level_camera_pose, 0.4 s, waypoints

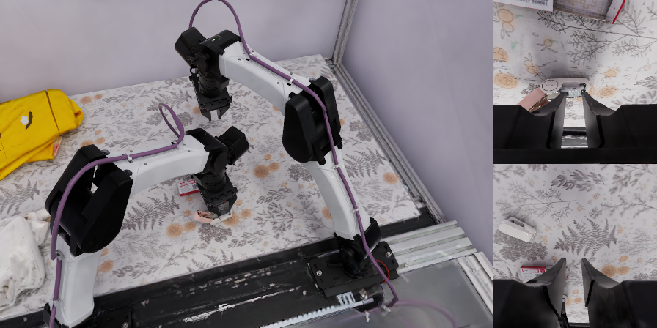R -88 649 631, -13 91 40, 95 -1 32, 23. L -63 762 409, -2 99 16, 89 -5 45, 23. Camera 795, 0 81 58, 100 0 0
R478662408487591540595499532023 L484691352498599516589495545023

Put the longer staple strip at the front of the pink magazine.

L487689353477595523590511543029
